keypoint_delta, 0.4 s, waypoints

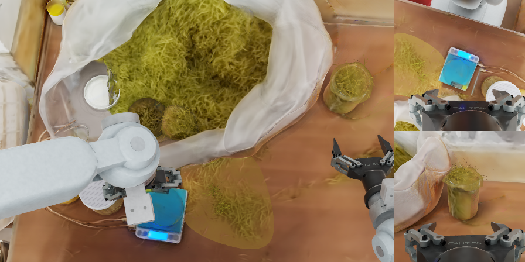R 363 1168 343, -6 51 86, 100 -1 8, 101. L -101 1051 194, 0 100 0, -98 0 -21, 101. Camera 1250, 0 96 29, 100 0 0

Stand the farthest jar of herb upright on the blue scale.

R501505517495500499504500500 L523496494494500504505501497
